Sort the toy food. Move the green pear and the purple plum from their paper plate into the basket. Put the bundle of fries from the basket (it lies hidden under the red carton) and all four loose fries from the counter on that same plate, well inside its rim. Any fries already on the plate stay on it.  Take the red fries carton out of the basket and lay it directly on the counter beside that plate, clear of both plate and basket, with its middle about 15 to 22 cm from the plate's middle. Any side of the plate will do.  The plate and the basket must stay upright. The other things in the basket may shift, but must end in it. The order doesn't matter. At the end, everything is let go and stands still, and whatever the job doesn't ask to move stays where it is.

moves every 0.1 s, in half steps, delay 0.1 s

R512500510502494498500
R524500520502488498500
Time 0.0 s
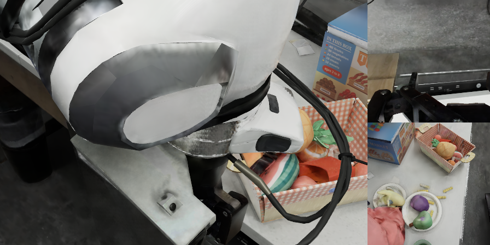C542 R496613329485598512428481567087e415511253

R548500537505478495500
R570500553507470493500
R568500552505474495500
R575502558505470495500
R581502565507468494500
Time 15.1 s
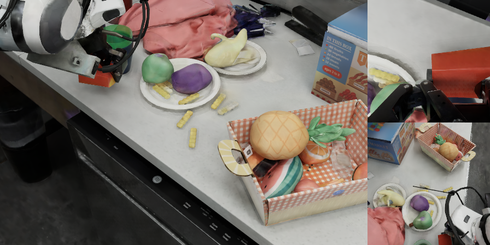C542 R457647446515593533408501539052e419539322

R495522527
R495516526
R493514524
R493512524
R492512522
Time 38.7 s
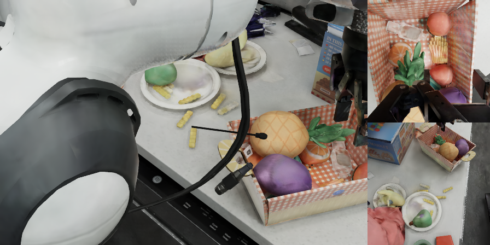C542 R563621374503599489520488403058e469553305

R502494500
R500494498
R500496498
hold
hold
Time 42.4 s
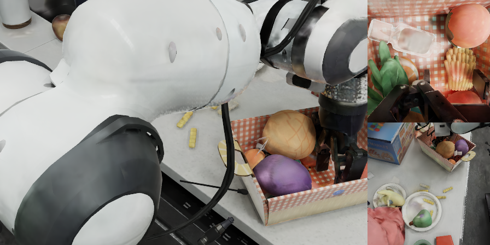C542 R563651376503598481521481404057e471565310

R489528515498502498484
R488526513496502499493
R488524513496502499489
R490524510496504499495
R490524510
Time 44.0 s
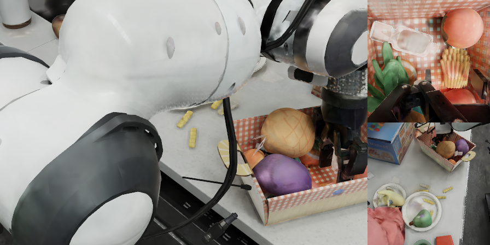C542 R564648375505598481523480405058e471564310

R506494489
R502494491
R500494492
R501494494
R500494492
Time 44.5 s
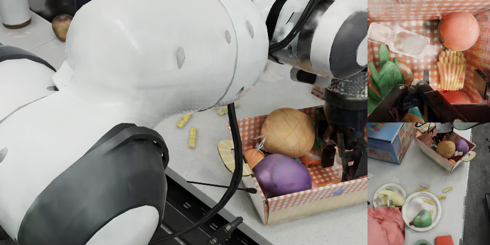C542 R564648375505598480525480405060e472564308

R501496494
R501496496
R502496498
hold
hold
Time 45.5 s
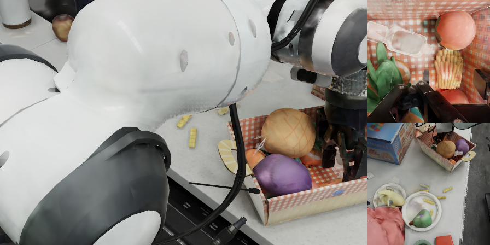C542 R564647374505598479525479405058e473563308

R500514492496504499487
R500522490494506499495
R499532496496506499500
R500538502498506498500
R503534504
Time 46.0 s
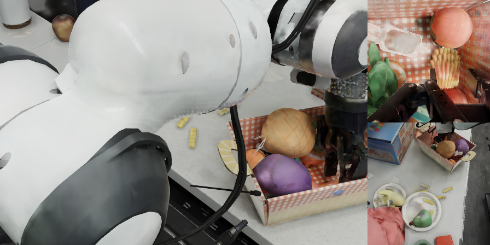C542 R564649372504597477521477405044e473564308

R503532505
R506530509
R506530511
R508534511
R509536513
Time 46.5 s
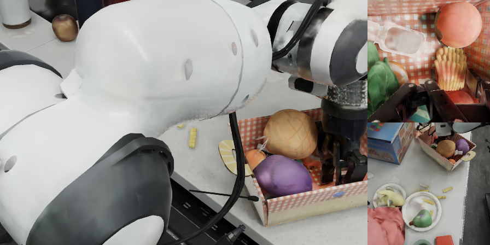C542 R563652371503597476520476405044e473565308

R509536513
R511532512
R511530512
R511530512
R511530512
R511530512
R511530512
R511530512
R509528513
R509528513
R509528513
R507524515
R506520519
R503518526505498497500
R500516531505498497500
R500516531505498497500
R499516535506498499500
R497514537508498498500
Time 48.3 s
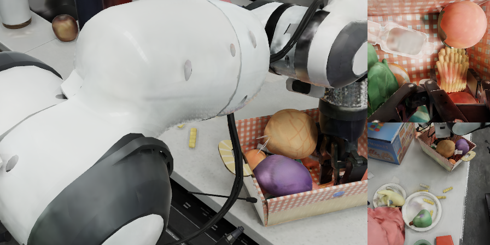C542 R563653372504597476520476405044e473566309

R497514533506500499500
R497514533508500498500
R497514535508500500500
R497514533508500500500
R498514531508500500500
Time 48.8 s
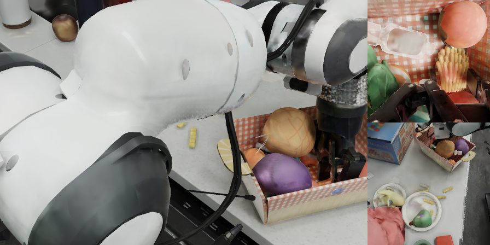C542 R562653374504597476520476405044e473566309

R498514529506500501500
R497514527506500501500
R497514527506500501500
R497514525506500501500
R497514523506500501500
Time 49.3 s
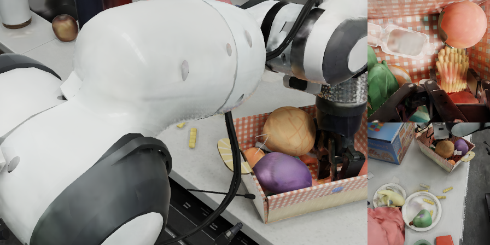C542 R563653375505597477520476405044e473567310

R496514519507500503500
R496514519507500503500
R496514519507500503500
R495514517506500501500
R497514515
R496514513
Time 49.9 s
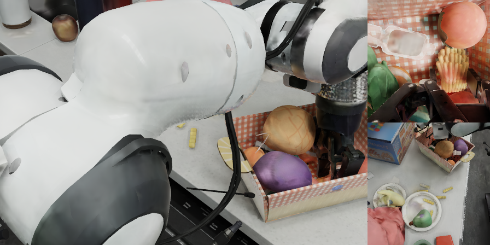C542 R563653376505597478520477405044e473567310

R496514513
R496514511
R496514511
R496510511505498503500
R494508511507496503500
R494506511511494504500
R494504511513492504500
R491504508513490505500
R486504503514488507500
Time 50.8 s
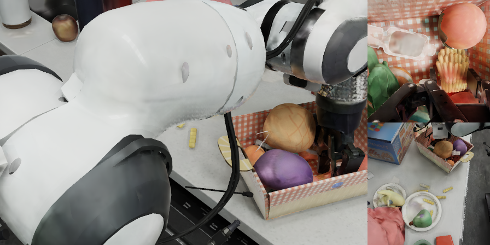C542 R563653378505598481520480404044e473567310

R484504499514486507500
R483504497514486507500
R483504495509488506500
R482506493507490507500
R482506493503492505500
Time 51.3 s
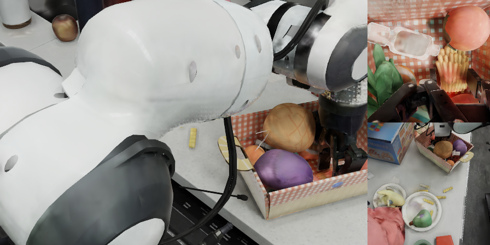C542 R564652379505599487523487404044e473564307

R482506493503492505500
R482506493503492505500
R482506493503492505500
R482506493503494505500
R482506493503494505500
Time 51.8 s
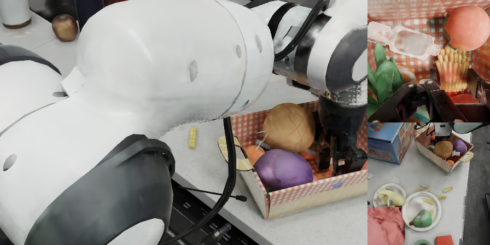C542 R564652379505599488524487404044e473564307

R489496494501494506500
R495488497501492504500
R499480496495490503500
R504472497490488502500
R509470494488488500514
R517472493487486496514
R524476487486486493511
R522480485487488495500
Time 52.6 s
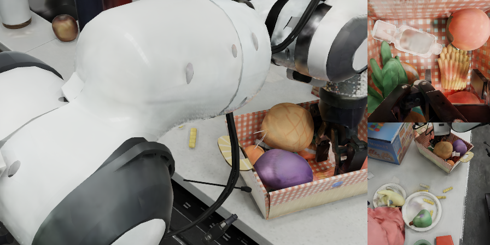C542 R564650381505599486528485405057e473566309

R517484482489490496500
R513484481491492496500e504508499
R513484481491492498500
R509482482492494500500e504500497
R507482482494496499500
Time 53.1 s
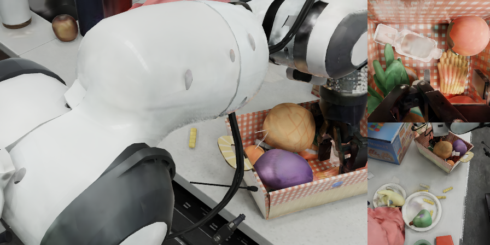C542 R565650381507598483530482406058e473569310

R507486484496496499500
R504490489
R500494492
R497494496
R496494499
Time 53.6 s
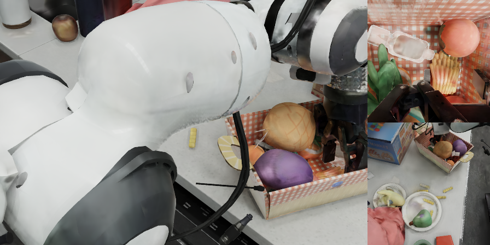C542 R567649379508598481531480407058e474569309

R496496499
R498496498
R497496496
R497498496
R497500496
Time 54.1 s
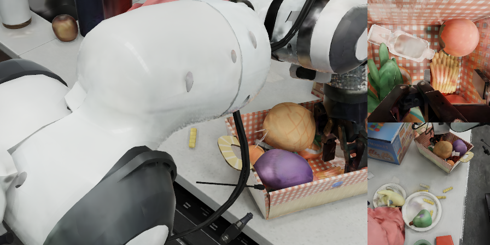C542 R566648379508598482532480407058e474569309

R497502496
R497502496
hold
hold
hold
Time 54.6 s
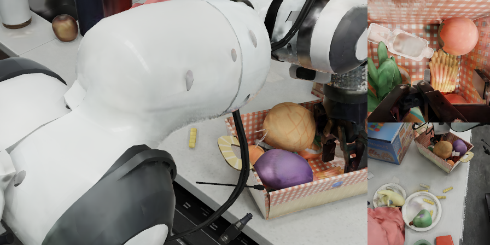C542 R566648379508598481532480407058e474568309

hold
hold
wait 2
R503512504
R503522504501498496500
R501532504
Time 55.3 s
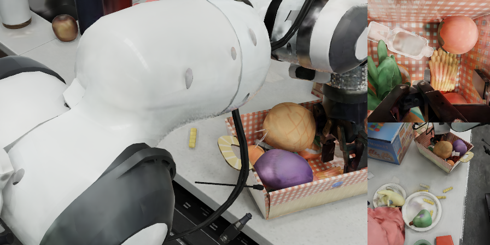C542 R566648378508598481532480407058e473568309

R501534504
R500524502
R502522502
R502522502
R503526504
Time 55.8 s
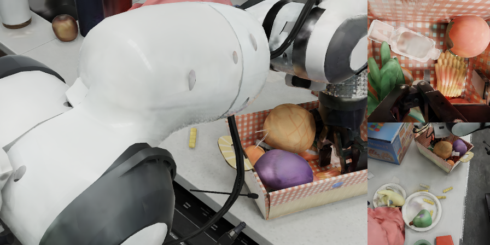C542 R566652379509598482533480408058e473567309

R503526504
R502524502
R502524502
R501526504504504501500
R500528508509504506500
R500530510514504509500e521518482
R498532511517504513500e526518476
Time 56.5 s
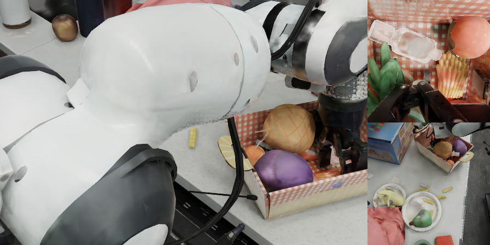C542 R566652380508598483534481408058e474567308

R500530508514504509500
R503528505509504506500
R505528503
R505528503
R505526503
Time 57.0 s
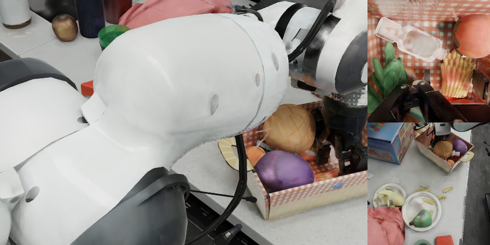C542 R565653380503599490533489406058e476567305

R507526503
R507524503
R507520503
R506520501
R506520501
R505518497498502498500
R505518493496504499500
R506518491493506497493
R506520491493506497493
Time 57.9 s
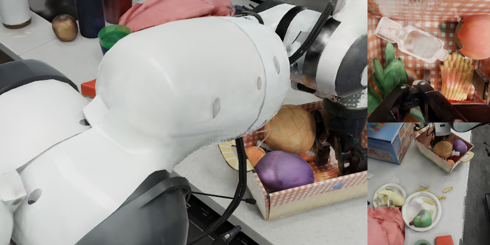C542 R565654381503599490533489406057e476568305

R506520491493506497491
R503514495496506499500
R503512495496506499500
R503514495496506499500
R503514495496506499500
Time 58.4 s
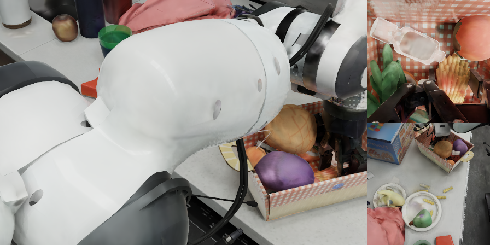C542 R565655380504599489532488406047e476568305

R503514495496506499500
R503514495496506499500
R503514495496504499500
R503514495496504499500
R503514495496504499500
R503514495496504499500
R503514495496504499500
R503514495496504499500
R503514495496504499500
R503514495496504499500
R503514495496504499500
R503514495496504499500
R503514495496504499500
R503514495496504499460
R503514495496504499460
R501514496496504499460
R501514496496504499460
R501514496496504499460
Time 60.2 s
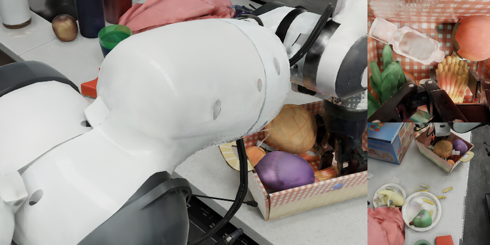C542 R565654380504599489532488406043e476568305

R501514496496504499490
R501514496496504499490
R501514496496504499490
R501514496496504499490
R501514496496504499490
R501514496496504499490
R501514496496504499490
R501514496496504499490
R501514496496504499490
R501514496496504499490
R501514496496504499490
R501514496496504499490
R497492496496504499490
R495472497496504499490
R493448497496508499490
R489426498498510498490
R490388500500520500490
R488360502504528501490
R489340504510534500490
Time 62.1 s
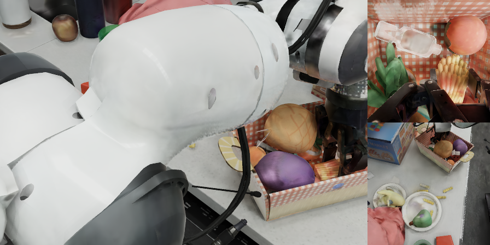C542 R565647379504599489528488405043e475565305

R487332507516536499490
R468346525518540500490
R449364541519544502490
R430410559515540505490
R421452571510536508490
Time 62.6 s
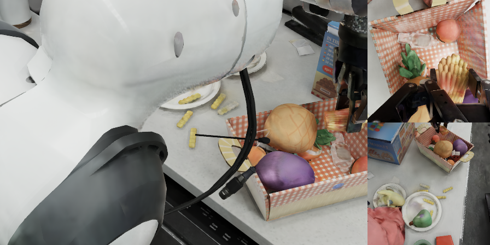C542 R564620383506600497507497400043e472556303

R417480574508532509490
R437492553504522507490
R442492555506522507490
R442490559507524507490
R434490568507526507490
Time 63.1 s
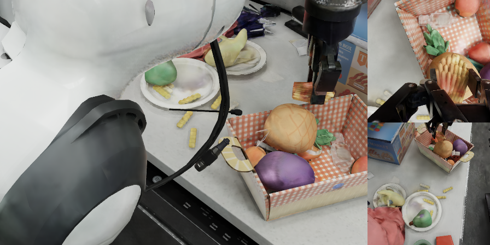C542 R552617395504600500492501400043e468554306

R448490555507520505490
R447492562507520505490
R446494568511524504490
R440494577513526504490
R453494562511520502490
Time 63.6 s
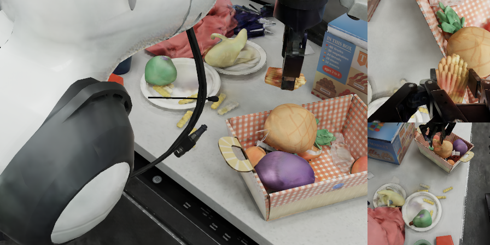C542 R543617405502600503480503402043e465554309

R450498563509522502490
R446500568511524502490
R440504577513528504490
R453502561511522502490
R451506561511522502490
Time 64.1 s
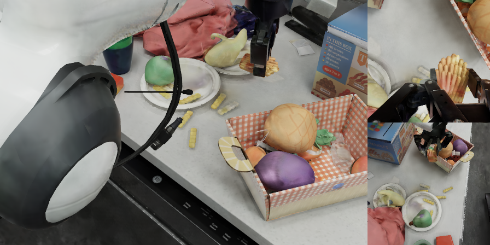C542 R533619416503600507469508405043e462554313

R450510565511522502490
R443514573511524502490
R455508558509520502490
R455512560509520502490
R455516562511524502490
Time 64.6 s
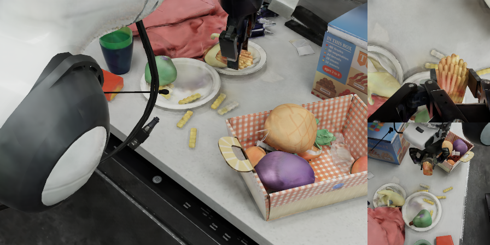C542 R523623427503599511459511410043e459555316

R451522569511526502490
R462516555508520500490
R461520557508522500490
R459522561510524500490
R453528569512528500490
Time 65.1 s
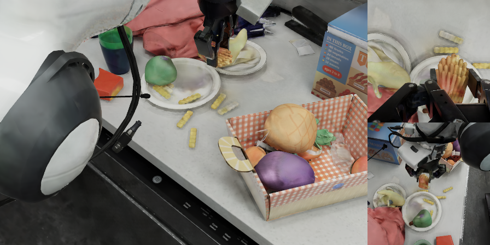C542 R515628436504599515449515415043e456558320

R464520554508522500490
R469534547506518501490
R476546544506516499490
R485540538506514499490
R492550530506510499490
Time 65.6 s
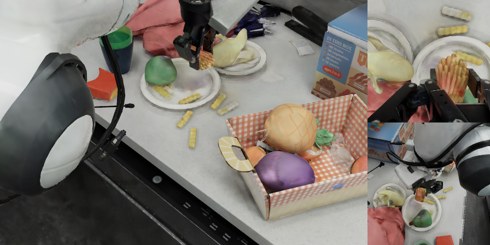C542 R507636444505598517441517421043e454561324

R497550523504508497490
R501548516504506497490
R503536514504506497490
R502528512502506498490
R504520509502506498490
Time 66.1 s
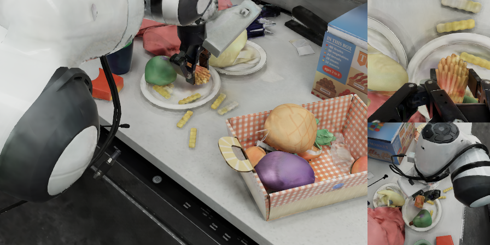C542 R506647446505598519439518423043e454566325

R504514509501504496490
R504512511501504496490
R504506509501504496490
R504506509501504496490
R504506511503504495490
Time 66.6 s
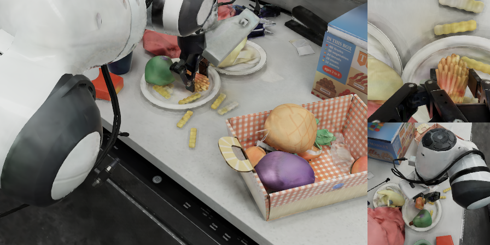C542 R506652446505598518439517423043e454568326

R504508509503504495490
R504512507501504496490
R503510505
R505510503
R504510501
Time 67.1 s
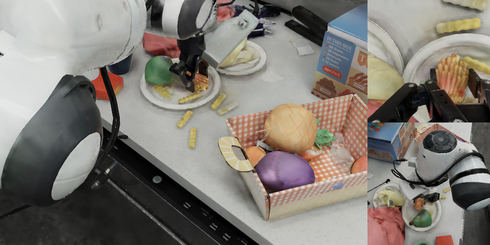C542 R506653447505598520439519423043e454568326

R504508501499506496490
R504508501499504496514
R504508501497504496508
R504506501498504498508
R503498505
R502488508
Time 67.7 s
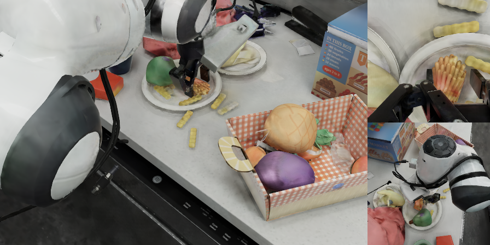C542 R506655446506598518438518424051e454569327

R502486508
R501488506
R500494502
hold
hold
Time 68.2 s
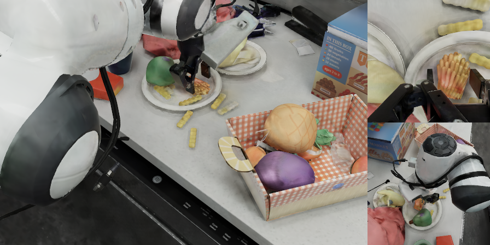C542 R507653448507598519438520424051e454569327

R498504498
hold
hold
hold
hold
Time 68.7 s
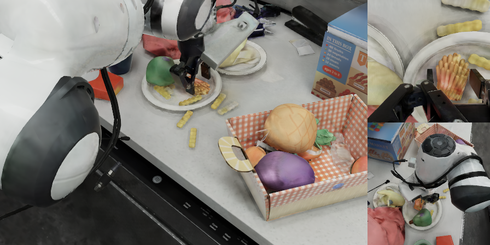C542 R507654447507598519437519424051e454569327

hold
R497470495
R494444489
R492408479500506502512
R488380470500512502512
R477384468501526506534
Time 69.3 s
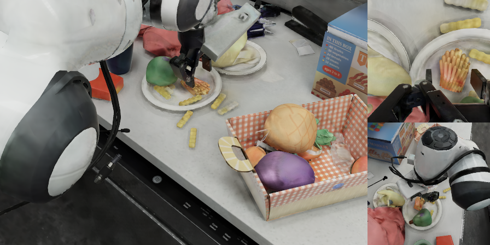C542 R507647448507598520436520426058e453567326

R469404466500538508525
R459438469500548510524
R452464475498552511516
R443480481498554511507
R438482486500554510500
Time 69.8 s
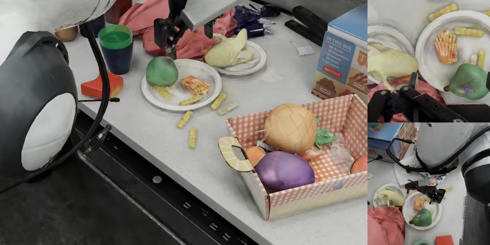C542 R502631448506598521418517445088e450557324

R438482488500552508500
R446480486500548508500
R458480484499540506500
R468484482499534504500
R475486478499528504500
